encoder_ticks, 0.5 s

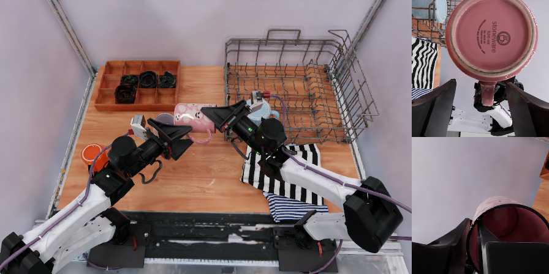R joints 42 75 42 45 -6 76, 282 18 328, 65 73 20, 33 -3 -94, 10. L joints -34 45 28 14 9 -91, 231 72 279, 73 -69 -6, 6 -2 100, 67. Camera -166 -1 948, 50 3 -86, 2 -100 -2
2525,2898,2523,2564,1976,2907,10,1660,2556,2370,2206,2151,1015,67

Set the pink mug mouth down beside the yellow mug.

2527,2897,2525,2563,1982,2907,0,1625,2619,2409,2242,2119,1023,67
